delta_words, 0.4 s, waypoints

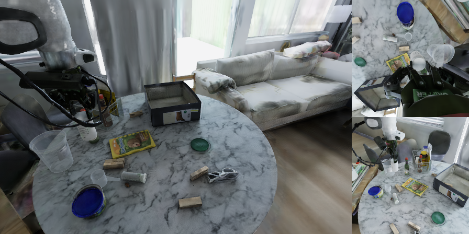R -314 316 476, -3 100 3, -100 -3 -1, 47. Camera 561, 0 56 83, 100 0 0

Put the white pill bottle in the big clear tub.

R left 156 up 22 near 1 tipaway 2 ccw 30 tipleft 1 close 40
